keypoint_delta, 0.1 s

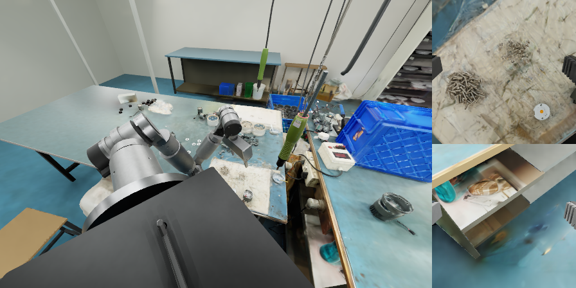R 490 564 -217, 66 63 42, 55 -1 -84, 92. L 117 547 489, 26 95 16, 57 -2 -82, 92. Base. Head 57 43. Camera 677, 0 67 74, 100 0 0

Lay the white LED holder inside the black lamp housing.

R500500500 L501505484487503515487505477 B500500500
